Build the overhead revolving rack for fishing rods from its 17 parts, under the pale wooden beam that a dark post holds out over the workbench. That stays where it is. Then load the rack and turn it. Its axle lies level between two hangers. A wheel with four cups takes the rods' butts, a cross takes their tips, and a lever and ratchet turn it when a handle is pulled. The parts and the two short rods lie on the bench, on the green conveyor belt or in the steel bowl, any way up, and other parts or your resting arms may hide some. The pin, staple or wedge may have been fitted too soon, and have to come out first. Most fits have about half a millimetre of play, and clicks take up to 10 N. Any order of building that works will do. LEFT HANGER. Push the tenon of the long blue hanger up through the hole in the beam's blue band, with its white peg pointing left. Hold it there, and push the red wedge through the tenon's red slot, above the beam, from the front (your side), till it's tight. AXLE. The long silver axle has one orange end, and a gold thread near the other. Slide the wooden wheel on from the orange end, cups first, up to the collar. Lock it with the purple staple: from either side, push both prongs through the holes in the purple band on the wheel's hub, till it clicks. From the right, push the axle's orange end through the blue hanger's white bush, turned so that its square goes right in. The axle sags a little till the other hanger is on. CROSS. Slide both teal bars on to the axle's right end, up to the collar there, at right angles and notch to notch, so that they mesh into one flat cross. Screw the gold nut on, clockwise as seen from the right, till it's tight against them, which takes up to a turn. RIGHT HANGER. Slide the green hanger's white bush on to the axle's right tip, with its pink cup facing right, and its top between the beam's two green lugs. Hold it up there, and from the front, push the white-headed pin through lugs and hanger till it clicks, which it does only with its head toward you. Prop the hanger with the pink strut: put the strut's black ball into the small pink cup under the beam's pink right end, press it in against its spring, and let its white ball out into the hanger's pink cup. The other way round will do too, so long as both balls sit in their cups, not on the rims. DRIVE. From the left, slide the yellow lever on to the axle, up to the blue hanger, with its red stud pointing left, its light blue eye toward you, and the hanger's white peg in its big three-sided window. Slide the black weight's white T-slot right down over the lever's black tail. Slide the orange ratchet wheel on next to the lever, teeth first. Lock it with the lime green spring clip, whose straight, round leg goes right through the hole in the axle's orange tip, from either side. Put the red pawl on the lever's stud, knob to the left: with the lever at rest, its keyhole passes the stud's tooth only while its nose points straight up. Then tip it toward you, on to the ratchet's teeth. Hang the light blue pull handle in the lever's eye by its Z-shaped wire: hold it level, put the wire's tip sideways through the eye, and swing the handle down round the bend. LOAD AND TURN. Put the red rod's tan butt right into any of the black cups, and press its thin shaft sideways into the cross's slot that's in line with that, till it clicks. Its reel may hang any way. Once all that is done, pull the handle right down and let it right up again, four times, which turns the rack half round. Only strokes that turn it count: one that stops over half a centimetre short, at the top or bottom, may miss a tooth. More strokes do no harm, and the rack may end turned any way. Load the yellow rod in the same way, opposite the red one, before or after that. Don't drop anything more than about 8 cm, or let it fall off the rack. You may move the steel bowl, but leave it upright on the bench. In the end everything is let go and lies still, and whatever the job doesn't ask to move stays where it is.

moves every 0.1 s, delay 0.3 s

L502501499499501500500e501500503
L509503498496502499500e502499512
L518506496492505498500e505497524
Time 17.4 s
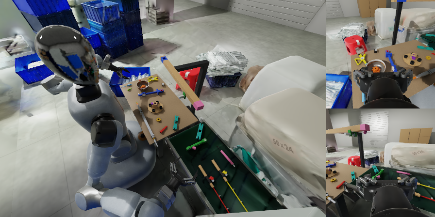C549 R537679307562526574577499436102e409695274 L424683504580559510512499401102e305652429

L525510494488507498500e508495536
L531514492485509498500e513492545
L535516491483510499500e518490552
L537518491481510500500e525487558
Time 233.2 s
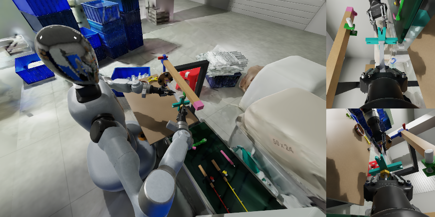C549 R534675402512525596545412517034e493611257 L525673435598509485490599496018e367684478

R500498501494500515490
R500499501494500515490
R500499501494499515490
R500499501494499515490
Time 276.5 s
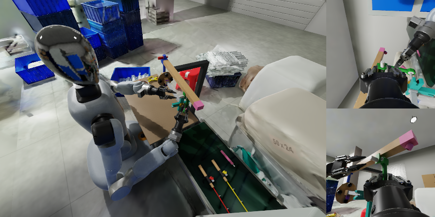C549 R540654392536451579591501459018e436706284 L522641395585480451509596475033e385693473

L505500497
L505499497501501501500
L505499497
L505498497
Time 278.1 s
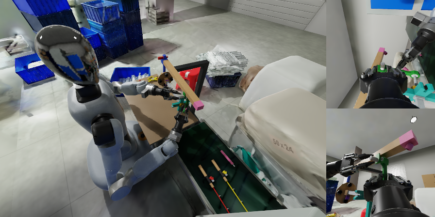C549 R540654392536451579591501459018e436706284 L528639391584481450508597476033e395694471

hold
L500501499500500500466
L500501499500500500466
L500501500500500500478
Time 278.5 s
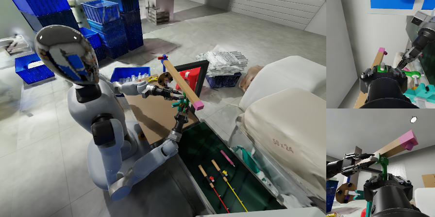C549 R540654392536451579591501459018e436706284 L529639391584481450508597476033e396694471

L500499500500500500484
L500500500500500500484
L500500500500500500484
hold
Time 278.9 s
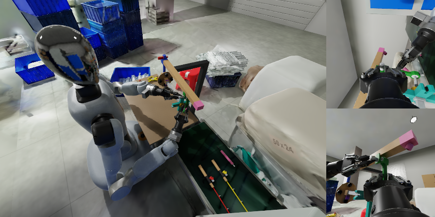C549 R540654392536451579591501459018e436706284 L529639391584481450507597476017e396695471

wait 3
L498500499
L496500499
L495500498
L494500498
L493500497
L493500497
L494500498
L494500498
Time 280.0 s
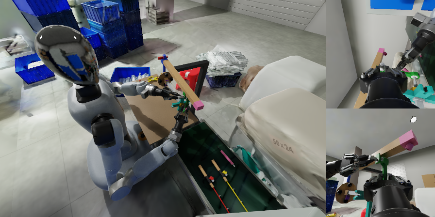C549 R540654392536451579591501459018e436706284 L528640390585481450507597476017e395695471

L493500497
L491500497
L493500498
L494500498
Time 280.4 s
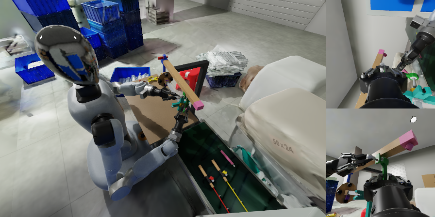C549 R540654392536451579591501459018e436706284 L526639389584481450507597476017e393695471

L494500498
L494500498
L494500498
L494500498
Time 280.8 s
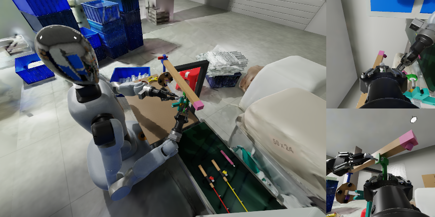C549 R540654392536451579591501459018e436706284 L524639389584481450507597476017e392695471

L494500498
L495500498
L495500498
L495500498
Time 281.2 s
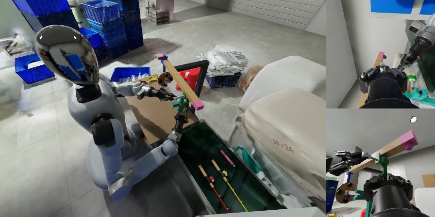C549 R540654392536451579591501459018e436706284 L522639388584481450507597476017e390695471

L495500498
L495500498
L495500498
L494500498
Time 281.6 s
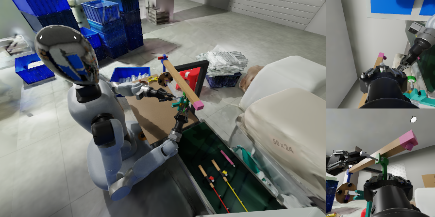C549 R540654392536451579591501459018e436706284 L520639387584481450507597476017e389695471

L494500498
L495500498
L497500499
L498500499
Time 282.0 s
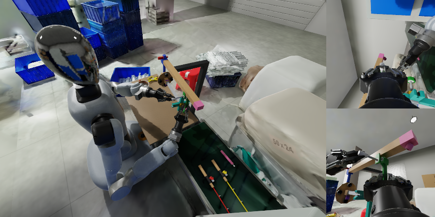C549 R540654392536451579591501459018e436706284 L518639387584481450507597476017e388695471

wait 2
R500501502
R499501504
R498500505
R498500505
R499500506
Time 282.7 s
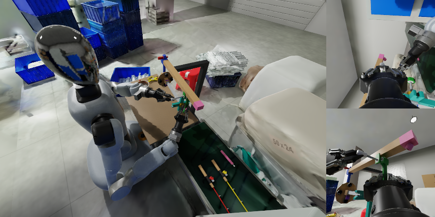C549 R540654392536451579591501459018e436706284 L517639386584481450507597476017e387695471

R498500506
R499499505
R499500505
R499500505
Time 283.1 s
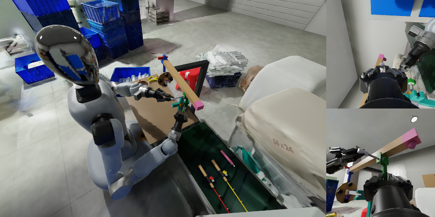C549 R539654394536451579591501459018e436707285 L517639386584481450507597476017e387695471

R499500504
R500499502
hold
hold
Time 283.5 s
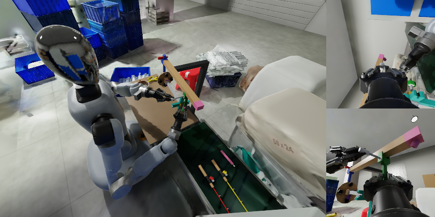C549 R538654395536451579591501459018e436707285 L517639386584481450507597476017e387695471

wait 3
L501500501
L503500501
L505500502
L505499502
L505499502
L505499502
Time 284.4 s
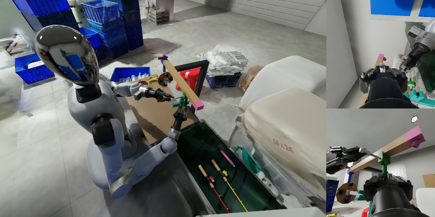C549 R538654396536451579591501459018e436707286 L518640386584481450507597476017e387695471

L505499502
L504499501
L503499501
hold
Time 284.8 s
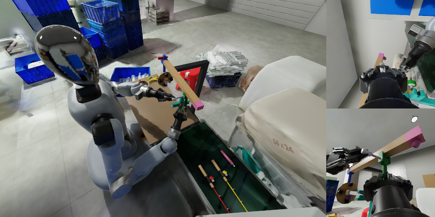C549 R538654396536451579591501459018e436707286 L519640387584481450507597476017e389694471

hold
hold
R500501500500500500514
R500501500500500500507
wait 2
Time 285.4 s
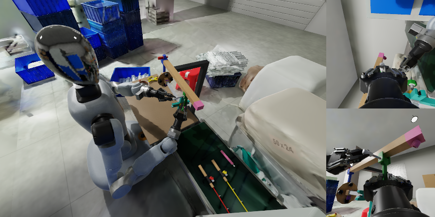C549 R538654396536451579591501459018e437707286 L520639387584481450507597476017e389695471

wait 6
L502500501
L505500502
L507500502
L507500502
